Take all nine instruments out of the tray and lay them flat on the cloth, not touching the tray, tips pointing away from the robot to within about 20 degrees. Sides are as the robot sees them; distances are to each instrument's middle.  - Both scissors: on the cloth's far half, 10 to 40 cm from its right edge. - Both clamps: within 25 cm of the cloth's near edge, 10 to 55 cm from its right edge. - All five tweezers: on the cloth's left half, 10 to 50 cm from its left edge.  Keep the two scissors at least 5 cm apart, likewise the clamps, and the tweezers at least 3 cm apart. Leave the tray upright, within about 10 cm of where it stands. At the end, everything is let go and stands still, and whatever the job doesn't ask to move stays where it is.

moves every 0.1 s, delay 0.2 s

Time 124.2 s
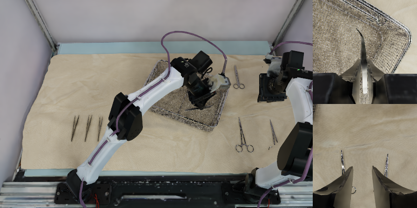C559 R606701380500589547600500500029 L550709378560580492506485401008

L502504502
L501509501
L500511500
L500513499
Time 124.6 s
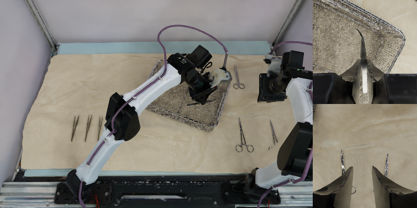C559 R606701380500589547600500500029 L550704379563577495506489401008

L499513499
L499513499498500502492
L499513498498500502492
L499511498
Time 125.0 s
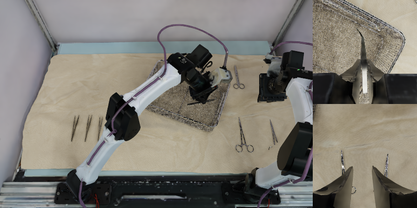C559 R606701380500589547600500500029 L551704379563577495506489401008

L499510498
L499508499
L500505500
hold
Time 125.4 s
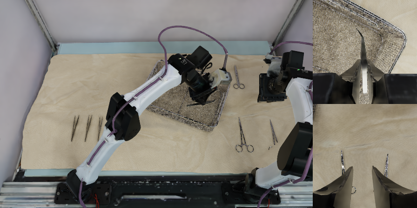C559 R606701380500589547600500500029 L550706379562578494506488401008

hold
hold
hold
hold
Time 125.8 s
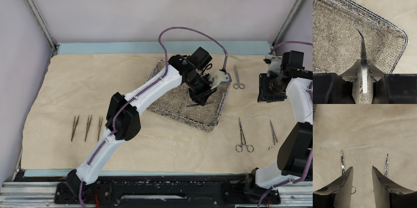C559 R606701380500589547600500500029 L550707379562578494506488401008

hold
R497500499500499500500 L495496499500498500492
R493501499499497501500 L491494499500496501492
R486502499499494501500 L479486497500490501492
R478503498498491502500 L471464499503485499492
R471504497497487503500 L465446501506480497492
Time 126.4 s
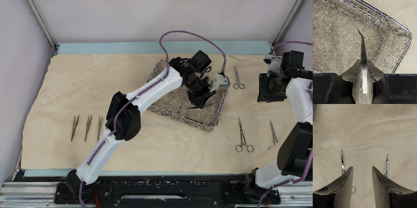C559 R605701380499589547600500501029 L548714377558581490508483402008

R467505496496485504500 L465433507510478495492
R466506493495484504500 L462439507510476496492
R465507492494484504500 L459453505508474499492
R465507492494483504500 L456468504506473501492
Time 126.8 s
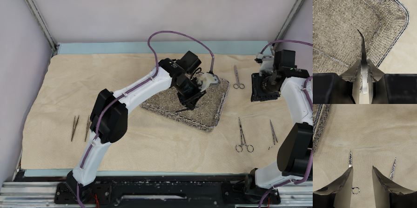C559 R597702381492589545599502513029 L536704375559581501523484404008

R465506492494483504500 L454475504505472501492
R465505492494483504496 L453479504505472501492
R465504492494483503500 L452479505506472501492
R465504491493483503500 L453482505506472500492
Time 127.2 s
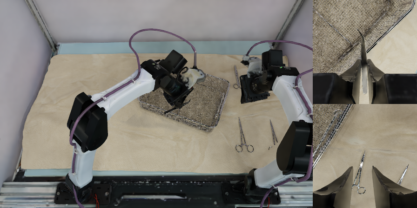C559 R587704380484590540596505528029 L522701373553584513544485412008

R465505491493483503500 L454487505506472500492
R466505490493483503500 L454493504506472500492
R467505489493483503500 L455497505506472501492
R467505489493483503500 L455500505506473501492
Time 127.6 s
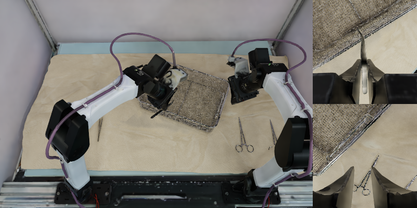C559 R577705380476591534590508542026 L508702371547585525564487424008

R467504490493484503500 L456501506506473501492
R466504489492483503500 L456502506506474501492
R466504489492483502500 L456502506506474501492
R467504488492483502495 L456502506506474501492
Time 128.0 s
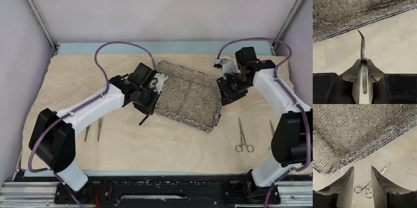C559 R567706380471592526583511555026 L494707369537587533579489440008

R468505487492483502495 L455503505506474501492
R469505487491483502495 L455504505506474501492
R469505487491483502500 L454505505506474501492
R468504487491483501500 L455507505505474501492
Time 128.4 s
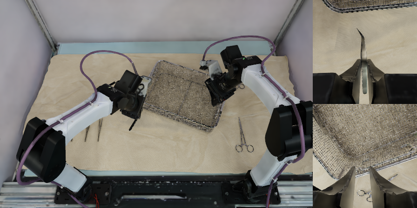C559 R557707380467593517574514566021 L481712368528588539590490458008

R468504485491483501500 L455508505505474502492
R468503484491483501500 L458512504505476502492
R469504484491483500500 L459515504505477502492
R471504484491483500500 L460517504505478502492
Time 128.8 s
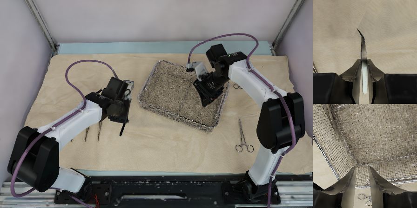C559 R547708380465593508562517576021 L468718366517589543597491479008

R473504484491483500500 L469518507506482502492
R474504484490484500500 L479519509507486502492
R478503484491486500500 L489515511507491502492
R481503484491487499500 L494513512507494502492
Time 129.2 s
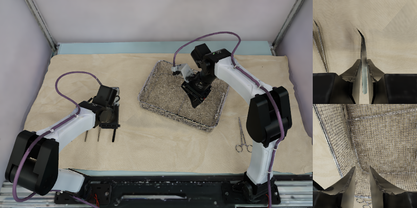C559 R537710379465594499550520584021 L458727364509590543600492495008

R488502483491490499500 L495509513506495502492
R493501484492492499500 L495507511505495502492
R498500485493495500500 L494503508504495503518
R501500485493496500500 L493502505502495503518
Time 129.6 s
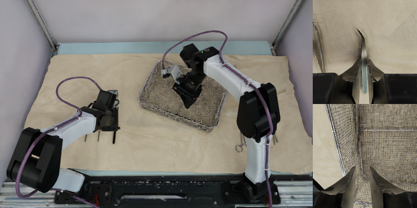C559 R532711379466594493542522588021 L459731366510588547600491496008

R501499486494497500500 L492502502501496504517
R501499487494497500500 L492502502501496504500
R500500488495498500500 L492502502501496504500
R500500488495498500500 L492502501501496503500
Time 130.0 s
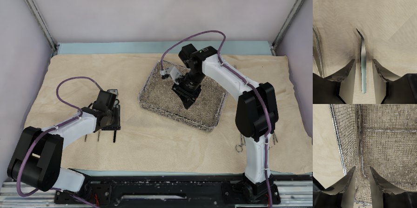C559 R532710378466594492541522588021 L459731367510587548600491497025

R500500489495498500500 L494502500500497503500
R500500491496499500500 L497493503502498501500
R501501495 L499483506503499500500
R500500498 L497469504503500500500
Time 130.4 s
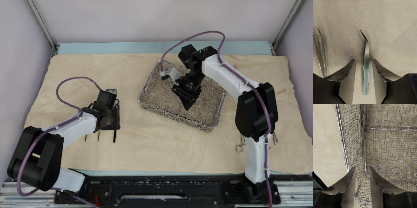C559 R532710376466593488540526588021 L457731367506587550600493500025

L494455503503500499500
L495454505504500499500
L488450506506501499500
L481455500504503500500
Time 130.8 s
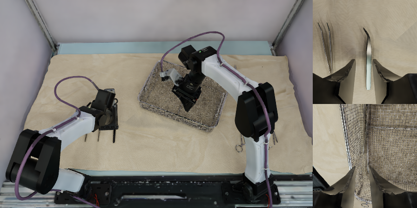C559 R532710375466593487539527588021 L455725367504587550600494503025

L471458492502503501500
L469457490502505500500
L470459487501507500500
L482468490501508500500
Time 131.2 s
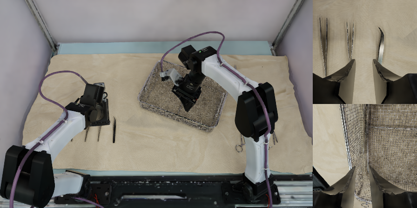C559 R532710375466593487539527588021 L445717366499586551600496508025

L485470491501509500500
L488471494502509499500
L487469496504508498500
L487468500506507498500
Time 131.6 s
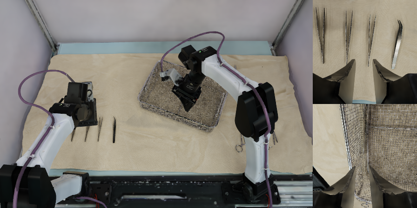C559 R532710375466593487539527588021 L437712362498587548600499507025

L493470501506508498500
L497473501505508498500
L501476503505508498500
L502477503506507498500
